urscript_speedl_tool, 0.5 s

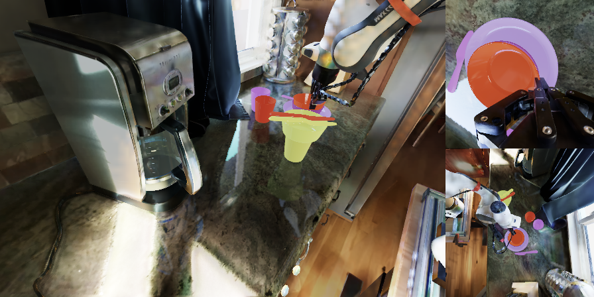R 336 349 721, 4 97 23, -11 23 -97, 2. Camera 420, 1 61 79, 100 -2 0

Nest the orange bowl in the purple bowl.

speedl(in_tool([0.000, -0.001, 0.001, 0.00, 0.00, 0.00]), a=5)
rq_move(255)
